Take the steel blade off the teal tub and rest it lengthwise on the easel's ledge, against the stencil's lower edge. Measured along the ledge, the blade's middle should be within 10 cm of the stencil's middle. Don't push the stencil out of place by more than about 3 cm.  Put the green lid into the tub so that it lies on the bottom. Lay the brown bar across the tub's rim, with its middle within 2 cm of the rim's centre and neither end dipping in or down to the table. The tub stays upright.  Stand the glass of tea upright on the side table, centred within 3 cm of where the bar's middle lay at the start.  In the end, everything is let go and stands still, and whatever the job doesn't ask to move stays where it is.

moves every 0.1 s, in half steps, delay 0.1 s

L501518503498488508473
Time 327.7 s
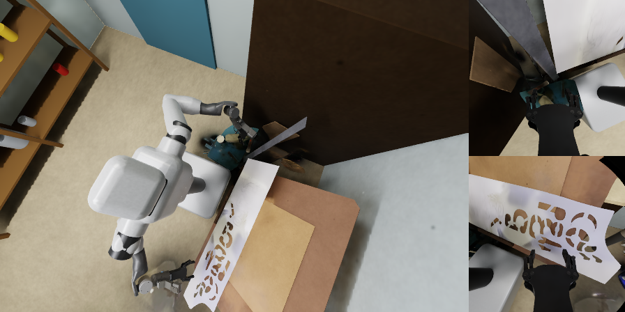C580 R443785128581559500498503400073e366733202 L524783327539583461430500429072e420714357

L503536505496474513473
L506560506493456521483
L509576505490444526500
L510582501488438526500
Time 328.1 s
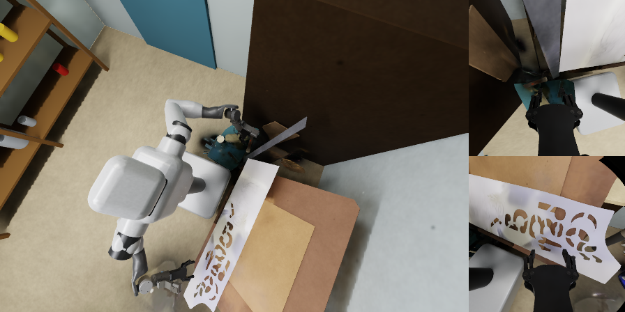C580 R443785128581559500498503400073e366733202 L525793329537587468450490414046e422720351

L510584501490432524500
L511584497490430520500
L513582493490430518500
L511584497490428518500
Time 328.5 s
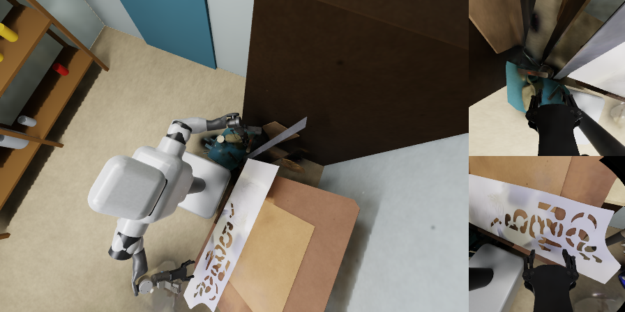C580 R443785128581559500498503400073e366733202 L526811331534592482499481402046e427736329

L514584496490428518500
L513584493490428518500
L513582492488428517500e596506392
L517586486489428515500e601492416
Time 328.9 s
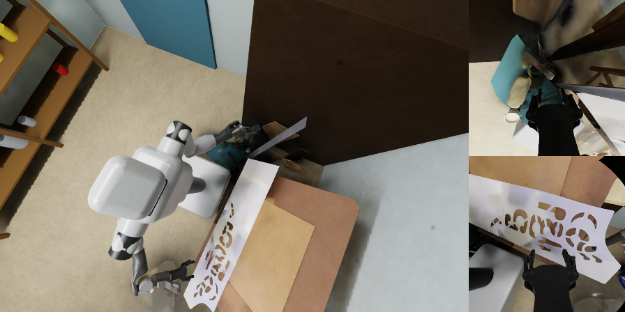C580 R443785128581559500498503400073e366733202 L527828333527596495551481416046e442743301

L518590489493428515500
L525590472495430509500
L530588465496434507500
L523568465496452505500
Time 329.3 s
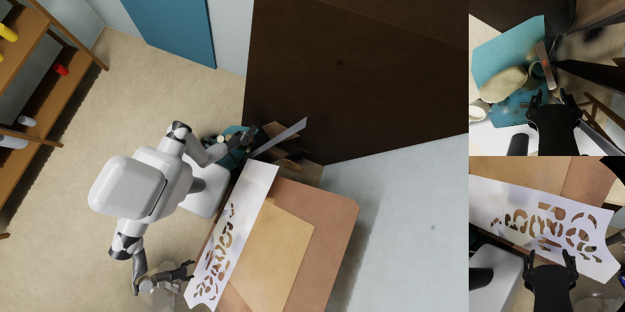C580 R443785128581559500498503400073e366733202 L531847332519598506587486453046e462741289

L520546477497468503500
L508524488497484501500
L502506494
hold
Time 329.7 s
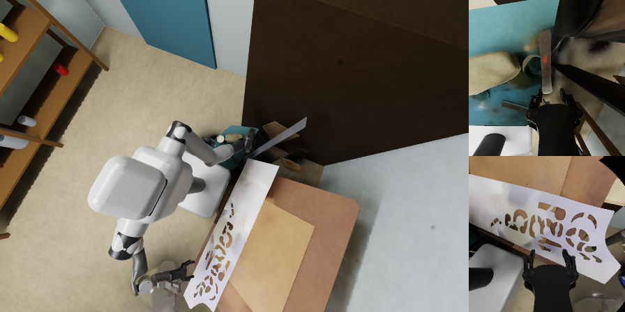C580 R443785128581559500498503400073e366733202 L534855328515598508595487472046e472738291

hold
L498510508
L494522513
L493530515
L493534508
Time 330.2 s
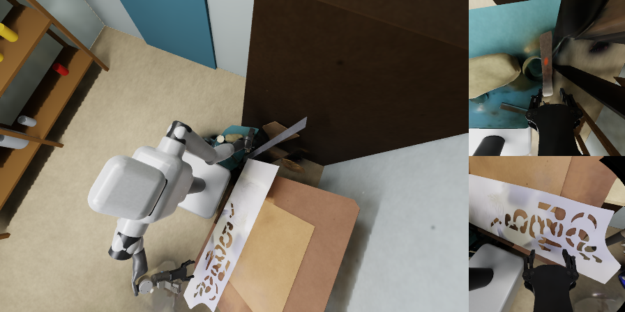C580 R443785128581559500498503400073e366733202 L534858330516598508595487472046e473738294

L495528503
L496522499
L499512497500502500460
L500504500500502500460
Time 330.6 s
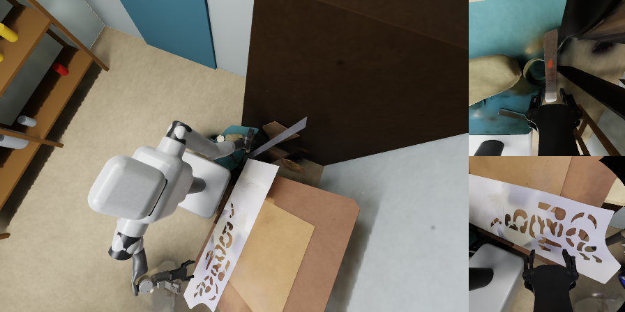C580 R443785128581559500498503400073e366733202 L533863331515598508595487472040e475738300

L502500501500500500467
L501500503500500500468
L499500502502500501468
L499500502502500501468
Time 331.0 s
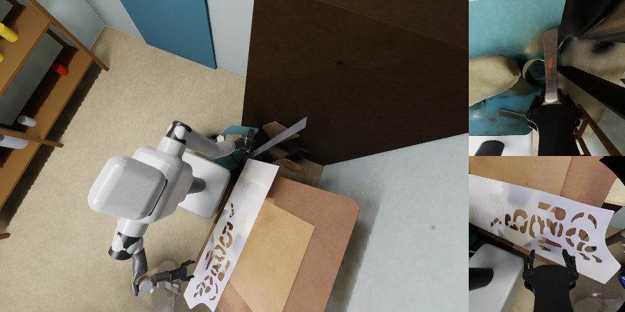C580 R443785128581559500498503400073e366733202 L533863331516598508595487472032e476738301

hold
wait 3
L498478499
L496456499
L465438499501504498490
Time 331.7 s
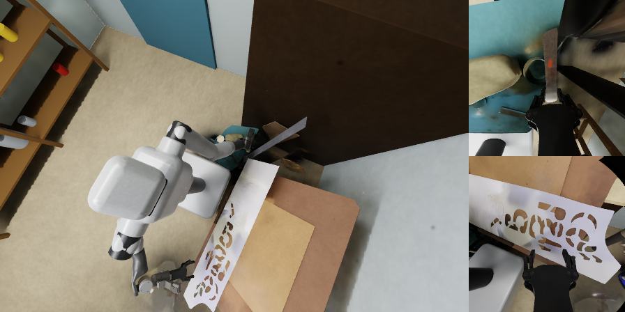C580 R443785128581559500498503400073e366733202 L533860330515599508595488471032e473738297

L434430503501510498490
L410426501503512499490
L407418503504514499490
L384412481506532500490e264508600
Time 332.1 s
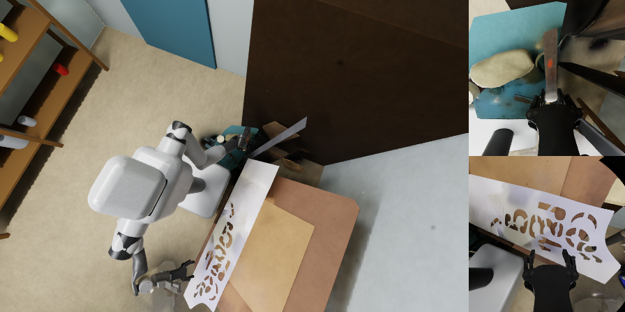C580 R443785128581559500498503400073e366733202 L524847331518598507594485469032e453741288

L369408451506546500490e269476598
L388430423513562498490e314454579
L425458418519570493490
L459476408518572489490
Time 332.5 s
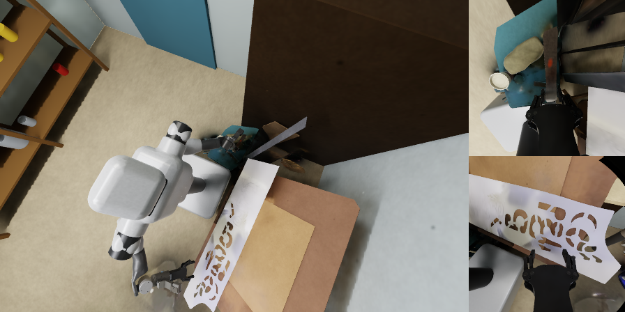C580 R443785128581559500498503400073e366733202 L504832321523597508578487439032e417738305

L468484406518572489490
L471488403516572488490e474468597
L471488403516572488490e497474606
L471490405520574489490
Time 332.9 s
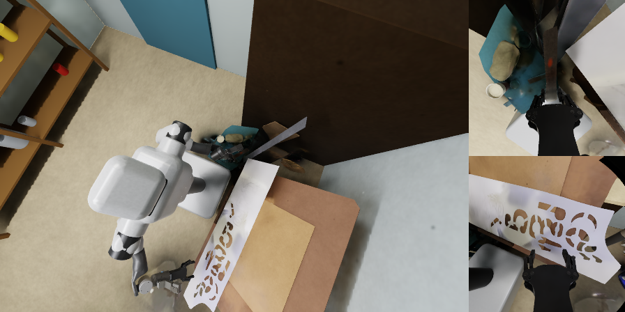C580 R443785128581559500498503400073e366733202 L499828302536593506536492407032e407731318

L473490399518572491490
L474488400516572488490
L474488402516572488490
L476488401518572489490
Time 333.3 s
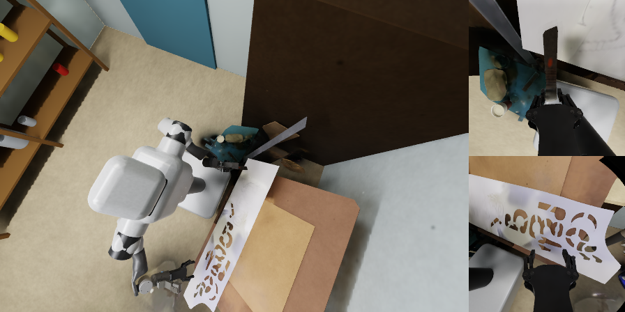C580 R443785128581559500498503400073e366733202 L494826283545589498484506402032e412729331

L478488401518572489490
L478488401518572489490
L478488403518572489490
L478488403516572488490
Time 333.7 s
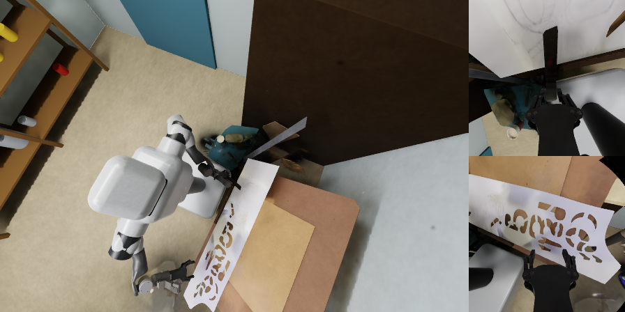C580 R443785128581559500498503400073e366733202 L489823263548586486438522425032e424732336

L479488406517570486490
L485492407520570483490
L492496405520570481490
L503506411522566477490
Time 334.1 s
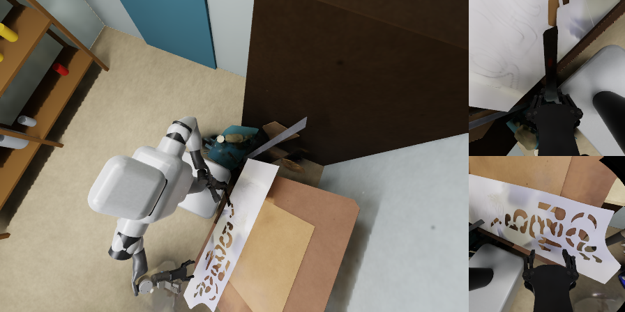C580 R443785128581559500498503400073e366733202 L485822244546584473413538469032e441736335

L512514414523564472490
L515518419524560470490
L518518422522556469490
L516516442515542478490e550502446
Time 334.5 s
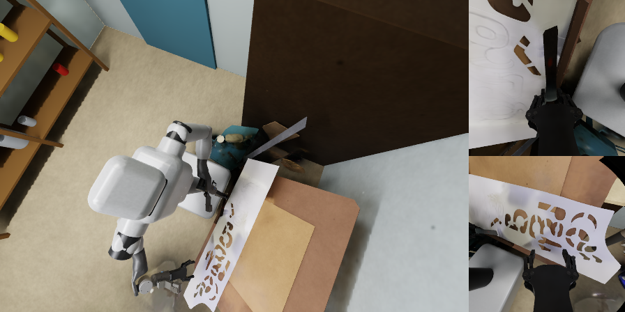C580 R443785128581559500498503400073e366733202 L487825228548580465419556517032e460740324

L514510460511530485490e528500463
L505508483506514494490
L500502492
L498500499
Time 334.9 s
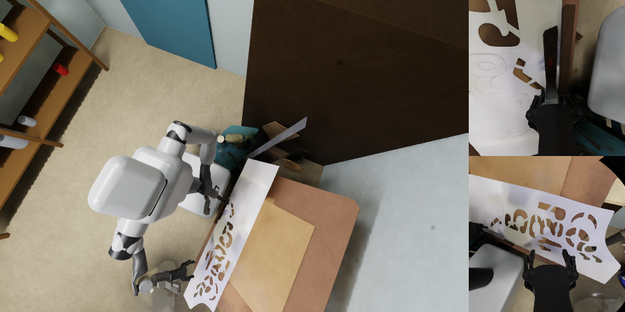C580 R443785128581559500498503400073e366733202 L489827221549578462429562534032e466740317

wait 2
L502502501499500497490
L504504501
L505506504499500496490
L506504502
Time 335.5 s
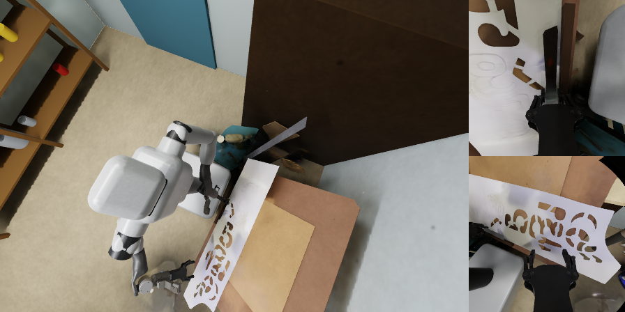C580 R443785128581559500498503400073e366733202 L489827221551577461430563534032e466740317

L501506503499500497490
L504504501
L504506501499498497490
L506506502e485504502
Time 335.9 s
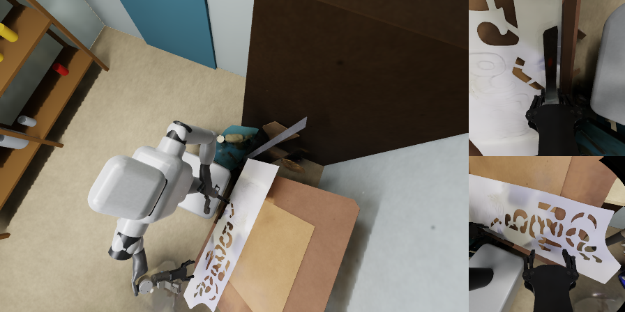C580 R443785128581559500498503400073e366733202 L490828221552576461432565534032e465740317

L504506501499500497490
L503506503
L504504501
L504504499
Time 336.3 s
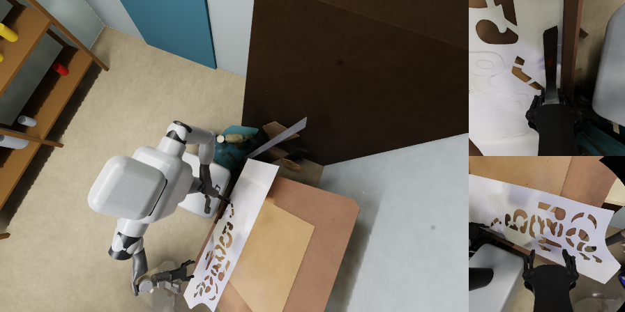C580 R443785128581559500498503400073e366733202 L491829221553575460433566533032e463741317

L505506497
L507506498
L507502498
L507502498
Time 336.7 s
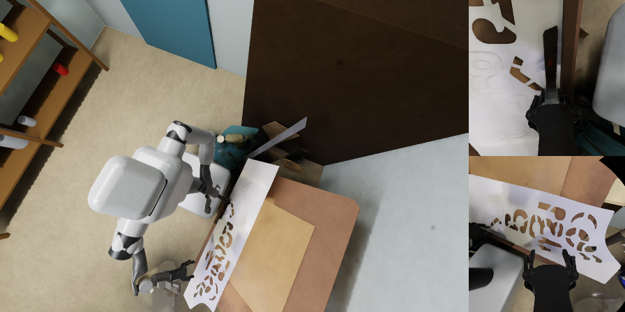C580 R443785128581559500498503400073e366733202 L492830221553575460433566533032e463741316

L508504496
L508504496
L509504497
L507502498
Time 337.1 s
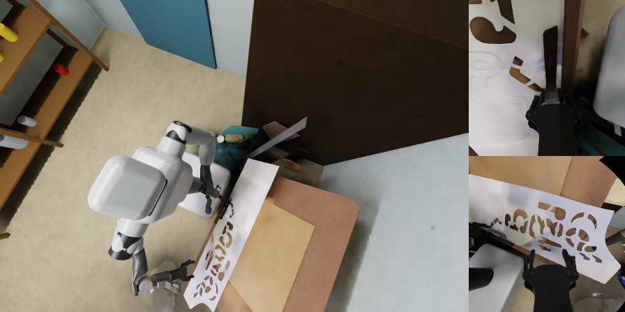C580 R443785128581559500498503400073e366733202 L492831221553575460433566533032e463741316

L500500500
hold
L499498502
hold
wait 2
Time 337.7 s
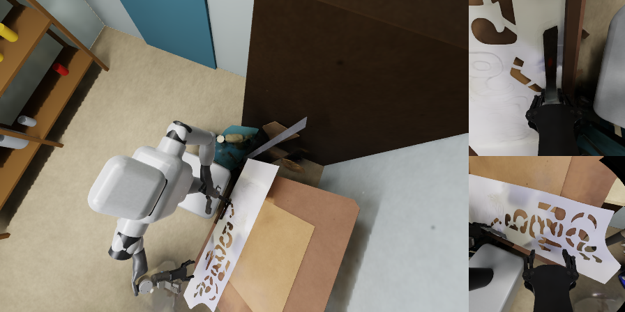C580 R443785128581559500498503400073e366733202 L492831220553574460433566533032e463741315

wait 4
L500500500500500500514
L500500500500500500506
hold
hold
hold
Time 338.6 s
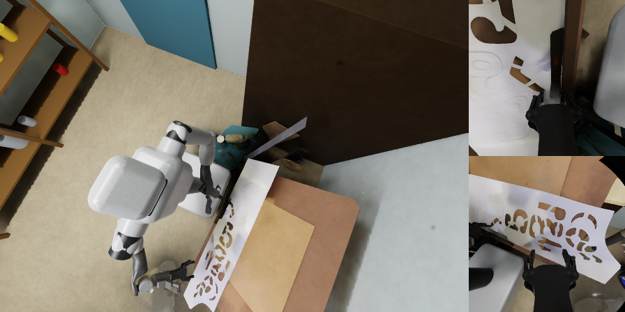C580 R443785128581559500498503400073e366733202 L493831220554574460433566533038e463741316

hold
L490488505
L480476511
L471474514499498502515
L469474518498496506515
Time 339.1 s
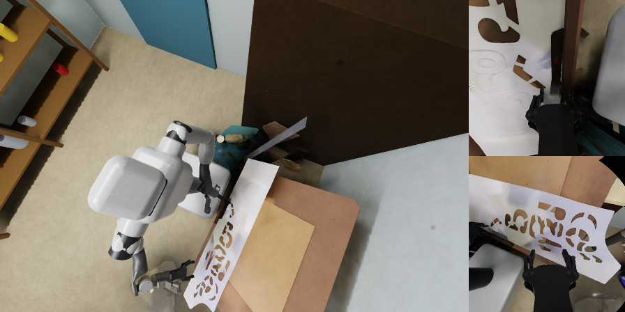C580 R443785128581559500498503400073e366733202 L491827222554574461433566533041e463741318

L480488530491478514510
L493506544485462522500
L496518561480446531500
L498520575476436537500e402494539
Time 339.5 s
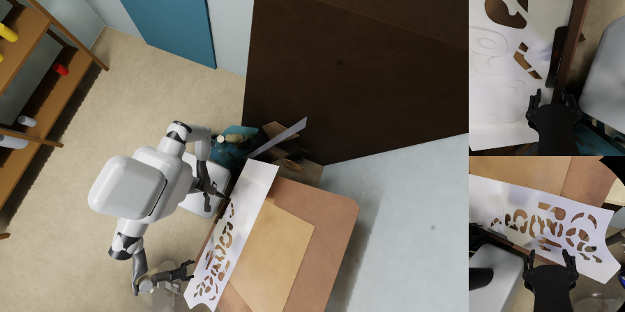C580 R443785128581559500498503400073e366733202 L487826229552578465420559512052e455740324

L497520577476432538500e398490531
L495522578475430540500
L497520577477428533500
L500522580481426528500
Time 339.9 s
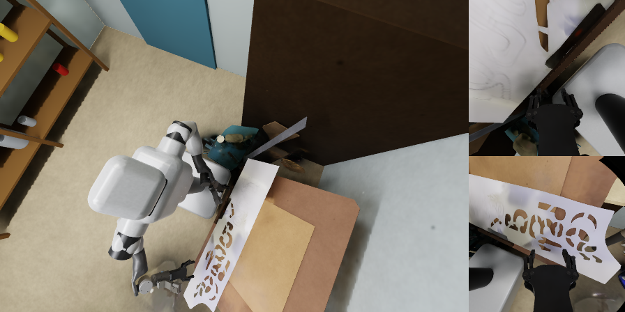C580 R443785128581559500498503400073e366733202 L487830244544586474414533461052e436738329

L495526576482422524500
L498526579486420519500
L493530577488420519500
L494530580490420518500
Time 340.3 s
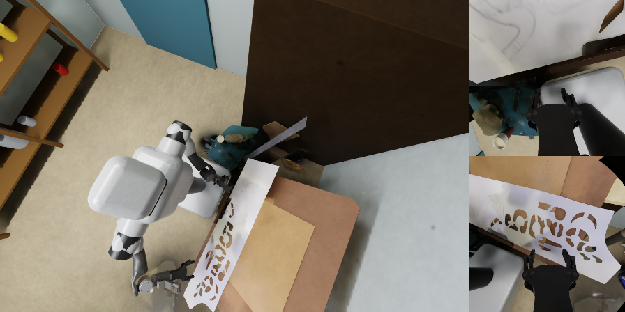C580 R443785128581559500498503400073e366733202 L487835259541590487446513417052e419736324

L495528578488420517500
L495528576488418517500
L497530579491418516500e488500457
L498528575489420515500e502504467
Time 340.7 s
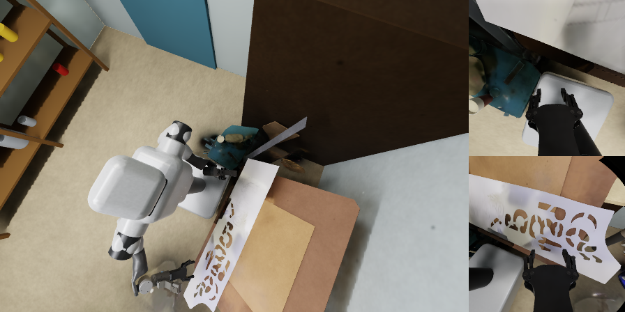C580 R443785128581559500498503400073e366733202 L486841275532595501501501400052e410734312

L504526576491424516500
L502526574489420515500
L502526574490418512500e524514478
L502526576495420511500e531516493
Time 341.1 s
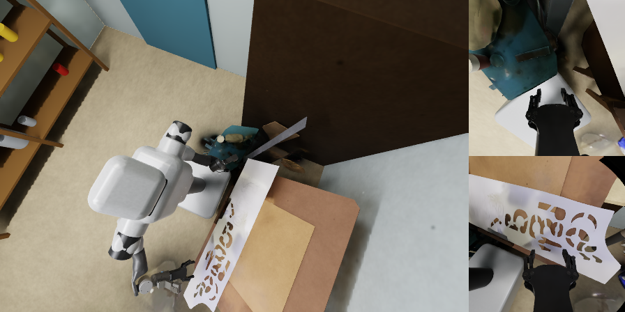C580 R443785128581559500498503400073e366733202 L486846290518598508557496418052e411735304

L503526578502420507500
L505524577506420502500
L500526569508418500500e536516490
L501526571510420501500
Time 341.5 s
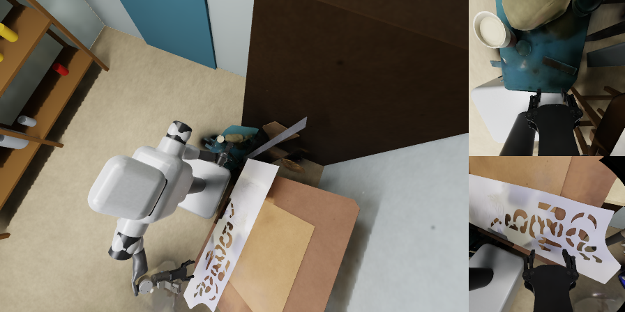C580 R443785128581559500498503400073e366733202 L486851306507599516594499465052e418738302

L502522568511428499500
L503520559511432499500
L499516537506450500500e539512510
L503512524504466499500e528508523
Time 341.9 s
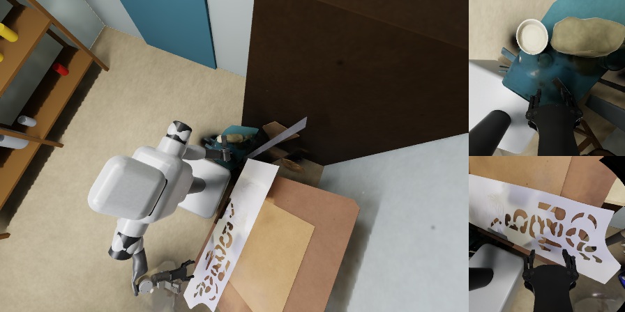C580 R443785128581559500498503400073e366733202 L486856320496597524599500516052e426741299

L501506517504486501500
hold
hold
hold
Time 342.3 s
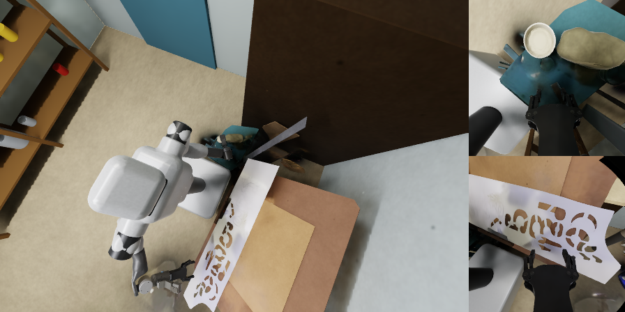C580 R443785128581559500498503400073e366733202 L486857322494597525596499527052e429742302

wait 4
L494506519
L487512536
L475520561500502500500
L467526573e496496561
L470522570e497494564
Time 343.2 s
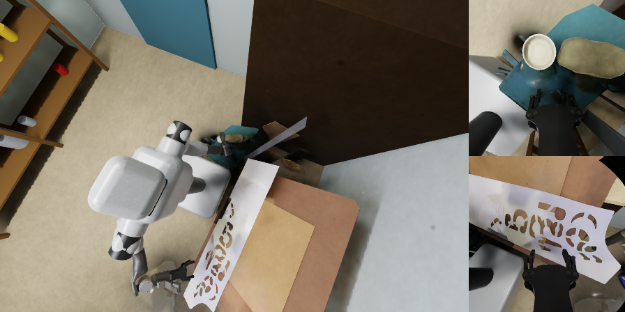C580 R443785128581559500498503400073e366733202 L483860330494597524596499527052e429742306

L475514559504504501500
L485522527
L491532510
L500530500
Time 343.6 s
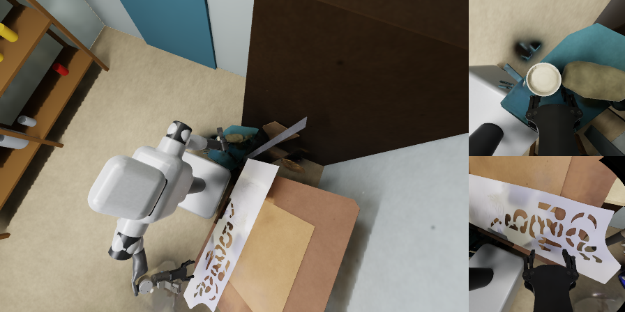C580 R443785128581559500498503400073e366733202 L479865339494597525597499525052e430741314

L503526499e527504513
L502514501500500500460e517500514
L501502504502504501460
L502500501500502500460
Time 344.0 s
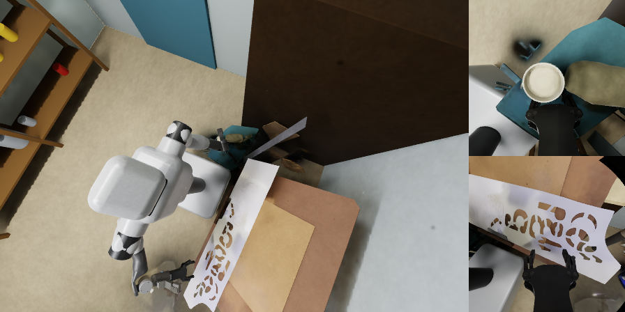C580 R443785128581559500498503400073e366733202 L479869339494597525597499525043e434742315

L500500500500500500460
L500500500500500500460
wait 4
L507484490500504500490
L513466479500508500490
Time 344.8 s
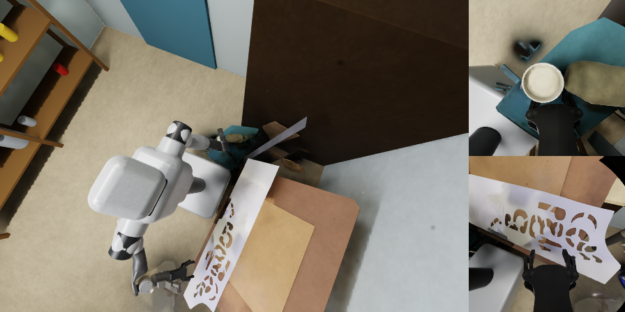C580 R443785128581559500498503400073e366733202 L480868339494597525597500525043e434742315

L536456459500524500490
L553454445500540500490
L572464455499560497490e504492541
L578476478499574497490e520492558
